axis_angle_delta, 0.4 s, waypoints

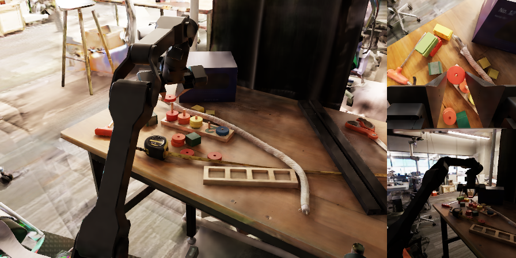R 511 159 90, 32 35 -88, 74 -68 -1, 33. Camera -299 -334 519, 77 40 -50, 46 -89 0

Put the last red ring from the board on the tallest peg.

position: 0.1 -0.3 -0.1; rotation: 0.44 0.38 -0.82 0.4; gripper: 2.6
